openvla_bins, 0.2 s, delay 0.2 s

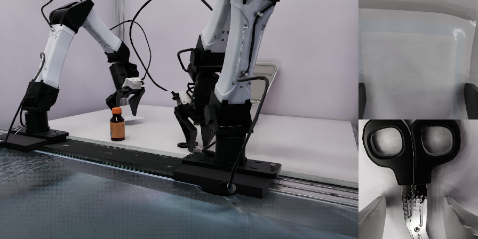R 51 65 807, -22 84 51, 85 -9 52, 41. L -207 -21 1157, 34 92 -18, -71 13 -69, 74. Camera 237, 0 -98 -19

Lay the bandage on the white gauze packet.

127 111 129 132 125 128 125 128 128 128 128 128 128 101
